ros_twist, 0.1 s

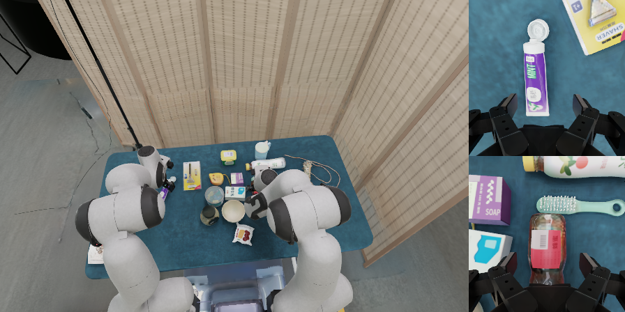R 533 -143 68, 33 3 -94, 10 -99 0, 80. L 540 348 83, 0 0 -100, -37 -93 0, 72. Camera -85 -2 1257, 57 -1 -82, -2 -100 0

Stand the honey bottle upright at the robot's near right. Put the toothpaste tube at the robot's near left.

right_twist: {linear: {x: 0.004, y: -0.001, z: -0.076}, angular: {x: 0.00, y: 0.01, z: 0.02}}
right_gripper: {position: 0.080}
left_twist: {linear: {x: 0.066, y: 0.017, z: -0.087}, angular: {x: 0.01, y: 0.02, z: 0.13}}
left_gripper: {position: 0.072}
